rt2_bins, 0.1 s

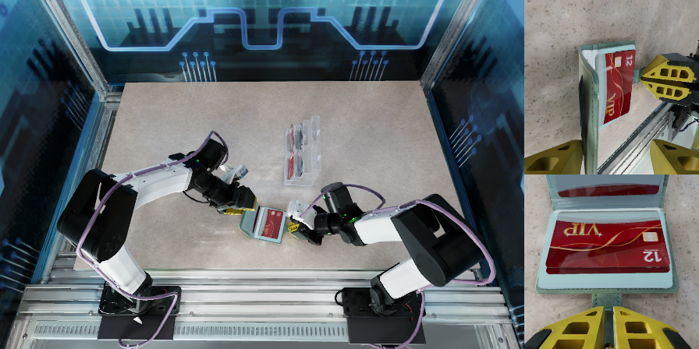R 200 -87 16, 18 73 -66, 97 -23 2, 4. L 226 41 80, -15 -68 -72, -13 -71 69, 44. Camera -169 -12 933, 51 1 -86, 1 -100 -1

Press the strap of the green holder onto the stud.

0 128 128 128 128 128 128 241 125 124 128 128 128 125 134
